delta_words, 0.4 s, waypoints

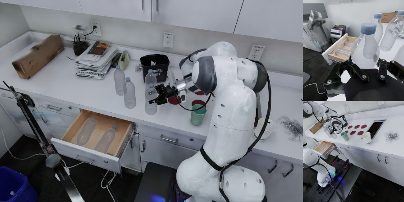R -11 778 815, -93 35 -7, -7 0 100, 70. Camera 893, 0 70 71, 100 0 0

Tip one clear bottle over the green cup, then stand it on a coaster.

R right 6 up 26 near 3 tipaway 2 ccw 1 close 40
